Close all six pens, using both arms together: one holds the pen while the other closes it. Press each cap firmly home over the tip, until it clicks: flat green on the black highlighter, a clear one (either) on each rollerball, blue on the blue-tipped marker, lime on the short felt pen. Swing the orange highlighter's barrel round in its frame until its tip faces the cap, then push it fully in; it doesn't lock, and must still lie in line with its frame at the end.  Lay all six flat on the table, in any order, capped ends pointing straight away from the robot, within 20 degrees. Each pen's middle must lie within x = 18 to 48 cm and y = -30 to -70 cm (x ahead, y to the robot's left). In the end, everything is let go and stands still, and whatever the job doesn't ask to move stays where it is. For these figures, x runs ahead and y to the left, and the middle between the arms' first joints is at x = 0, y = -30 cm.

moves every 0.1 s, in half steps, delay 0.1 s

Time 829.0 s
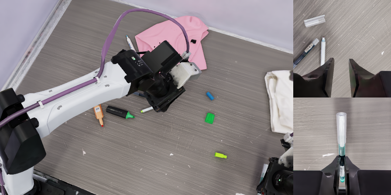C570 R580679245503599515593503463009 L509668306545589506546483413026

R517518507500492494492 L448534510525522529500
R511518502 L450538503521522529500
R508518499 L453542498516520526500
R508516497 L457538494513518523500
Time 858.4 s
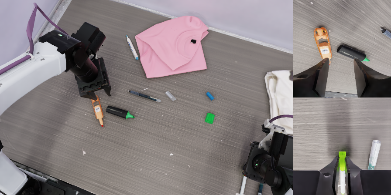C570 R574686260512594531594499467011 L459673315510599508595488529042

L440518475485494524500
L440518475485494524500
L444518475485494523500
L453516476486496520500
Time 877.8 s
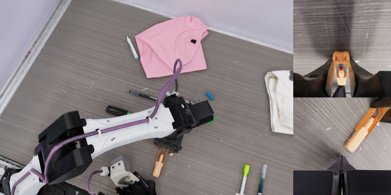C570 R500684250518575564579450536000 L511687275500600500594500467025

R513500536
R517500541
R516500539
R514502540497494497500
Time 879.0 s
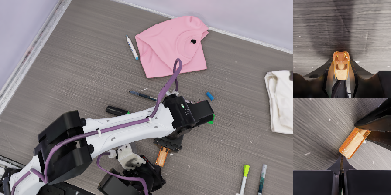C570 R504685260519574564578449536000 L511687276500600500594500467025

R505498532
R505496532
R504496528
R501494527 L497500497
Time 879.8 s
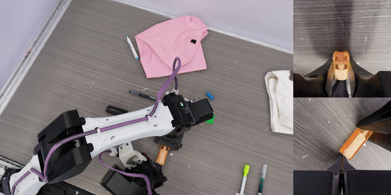C570 R505685262518576563577450539000 L512687277501600502595499468025

R501492521 L496500495
R499492520 L495500493
R499492520 L495500493
R498492518 L495500491
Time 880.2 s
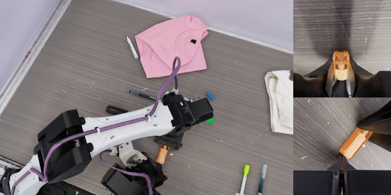C570 R505685262517576562577450539000 L512686277502600502595499468025

R490492497 L495500491
R485492476 L495500491
R481484466 L495500491
R483478459 L495500491
R484462455 L498498494498502501514
R487446458 L504494499499502498506
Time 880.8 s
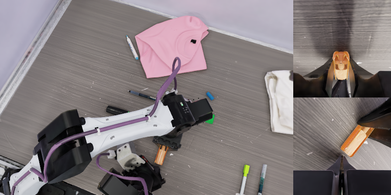C570 R504685259518575563577449538000 L510686277499600501595501468025

R487426464 L504490501501502496524
R485412471504504505500 L505484502501502496515
R489412474 L508474504501502496513
R496422476 L508464504
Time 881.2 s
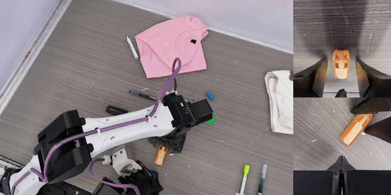C570 R502678256518575564578449537000 L510686276499600500595501468048

R503444478 L510448505502502495500
R503462480 L513432508504502492500
R502472482 L496436531505502492500
R496474484 L475446554504504492500
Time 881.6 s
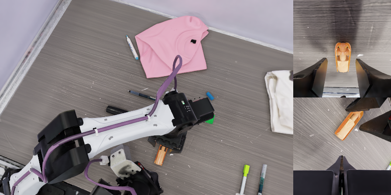C570 R502673255520575563578449536000 L509683276497600499595503468048

R493474488 L456452573504504492500
R491474488 L461458569505502492500
R490476491502498506500 L452462575505506492500
R494482496 L451464571504510492500
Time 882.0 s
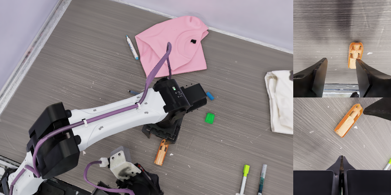C570 R502671254519575563578449537000 L504679283497600499595502467048

R499494498 L443466578504514492500
L457466564505512490500
R500504500 L450466567505514490478
R500504500 L448464563505518490478
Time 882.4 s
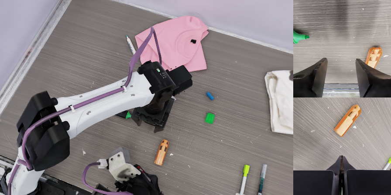C570 R501669253518575564578450537000 L496677291497600498593502464046

R500504500 L443462572504522488483
L454466561504518488500
R503496520489498500500 L448466563503520490500
R508486540481498500500 L443466559502524489500
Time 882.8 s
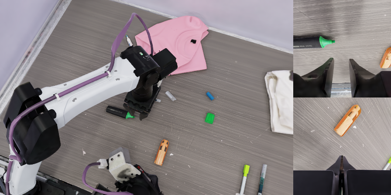C570 R501669253518575564578450537000 L488674300499600498591500458026

R510480558475496501500 L434464564502528489500
R513494547474496499500 L448466555504524488500
R516512543469490496500 L444464556504528488500
R514520546465484498500 L442466553503534486500
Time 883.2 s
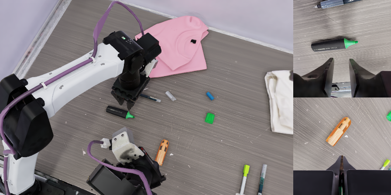C570 R502663262517578560581454536000 L479673308501600496587497450026

R514516563462484501500 L432464559503538486500
R513516548469486503500 L447466549505530485500
R511518549470484505528 L445464548505532485500
R509522550469480507528 L449464542507538485500
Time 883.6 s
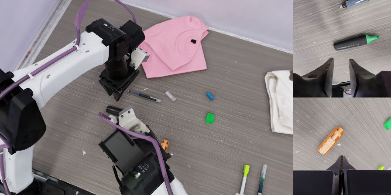C570 R506663272516585551581459542002 L470671314503600494579494439026

R506518564467480510523 L445466543505540483500
R513520576469482513500 L442466544507542483500
R516522575469480515500 L440466545507542483500
R511524566472478517500 L448468540508542482500
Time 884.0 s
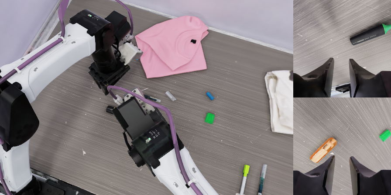C570 R508663284510590543581468549027 L462669319506600492568490427026

R509526567473476518500 L455468533508544480500
R508528569473476520500 L458468530510544480500
R507530568476476521500 L461470527510542480500
R507534568478476523500 L463474522510542481500
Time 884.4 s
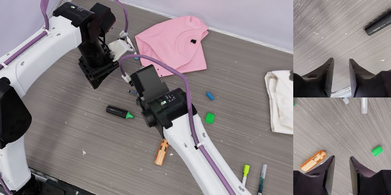C570 R510663297501593536580478555027 L454667323510599491553487416026

R509538567481476524500 L466476519510544481500
R506536564484476525500 L471478515510542481500
R505550562486478526500 L475480513510542480500
R506562557486478526500 L478480510512542479500
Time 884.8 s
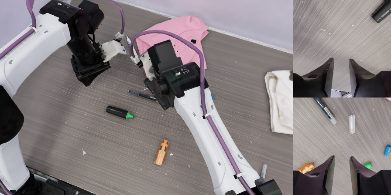C570 R513666310491594532579487560027 L449666324514599490536486408026

R502564548487480524500 L483480511512540479500
R496552529490482519500 L491482503513544478500
R492534507490486514500 L499482503516548475500
R488518496493488511500 L512486491520552474500
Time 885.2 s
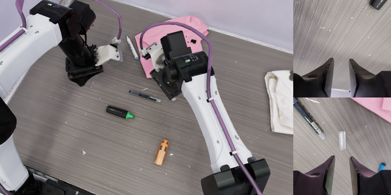C570 R515673318484595528577494564027 L446666323518598487517484403026

R487508498496490512500 L524486489523554470500
R489512498497490510500 L548490480525552470500
R489512498497492510500 L570492477525548470500
R491512499496492508500 L579494478524542472500
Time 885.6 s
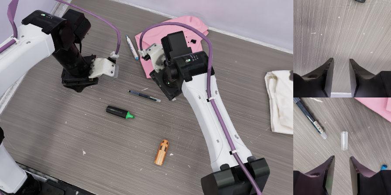C570 R515673318481595527575496566027 L446666317523597487493488401026

R496512499496496506500 L590494478521532475500
R498512501 L591494480520524478500
R503510501 L590494478516518479500
R503502503 L575494484515512482500
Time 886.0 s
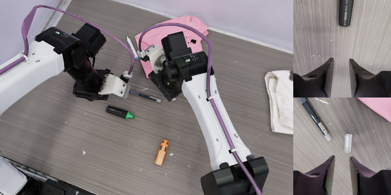C570 R513675317478594524573500568027 L458668310526596487474494404026

R503496503 L567490491511504483500
R501494502 L560490495509498484500
L558488496510496486500
L554490496508496487500
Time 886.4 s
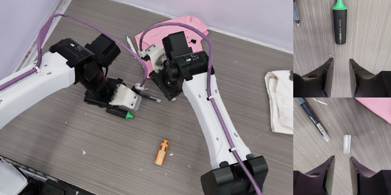C570 R514675318477594524574500568027 L465669306527595488469497405026

L545490496506496487500
L539490501507496489500
L535490502507496489500
L533492503505496490500
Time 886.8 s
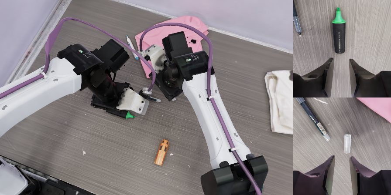C570 R514675318477594524574500568027 L470669303528595488468498405026

L534492505505496490500
L532492506505496490500
L530492506505496490500
L525492510507498489500
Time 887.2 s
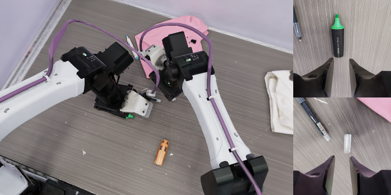C570 R514675317477594524574500568027 L473669302529595488469498405026

L522492513505498490500
L518494515505498492500
L517494513505498492500
L517492513505498492500
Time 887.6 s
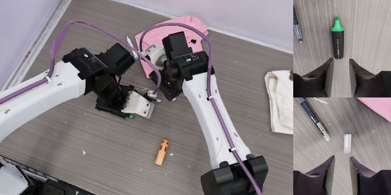C570 R514675317477594524574500568027 L473669301529595489469498405026

L517494513505498492500
L514494510504498492500
L510494505
L505494502
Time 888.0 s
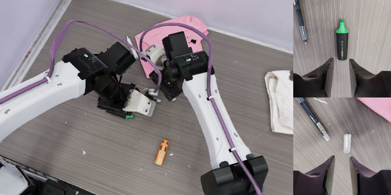C570 R514675318478594524574500568027 L475669303532594491470501405026

L502496499
L500496500
L500496500
hold
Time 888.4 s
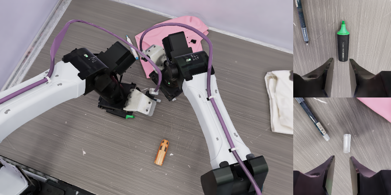C570 R514675318478594524574500568027 L476668303533594491470501405026

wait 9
R502516510
R502530516
R502534516
R502546512
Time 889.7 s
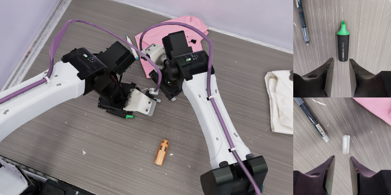C570 R514675319478594525574500568027 L476668303533594491470502405026

R502546510
R502542510
R502540506
R504544501
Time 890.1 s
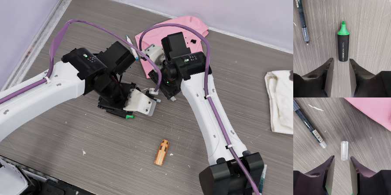C570 R513678320477594526574499568027 L476668303533594491470502405026

R504544499
R504546499
R505548496
R505544496
